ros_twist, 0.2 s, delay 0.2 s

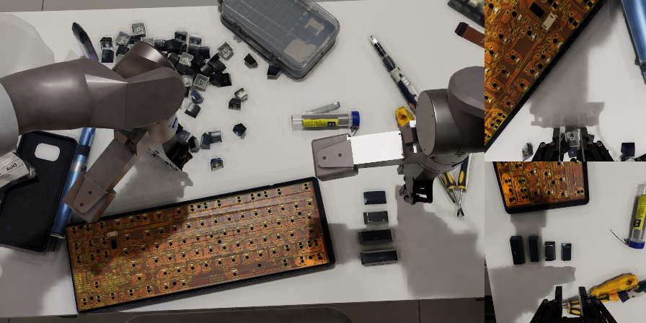R 337 -238 80, -1 2 -100, 100 2 -1, 21. L 400 86 22, 0 0 -100, 65 76 0, 25. Camera 100 -12 1084, 26 -1 -97, -4 -100 0

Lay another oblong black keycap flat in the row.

right_twist: {linear: {x: 0.000, y: 0.000, z: 0.000}, angular: {x: 0.00, y: 0.00, z: 0.00}}
right_gripper: {position: 0.021}
left_twist: {linear: {x: 0.001, y: -0.001, z: -0.009}, angular: {x: 0.00, y: 0.00, z: 0.00}}
left_gripper: {position: 0.026}
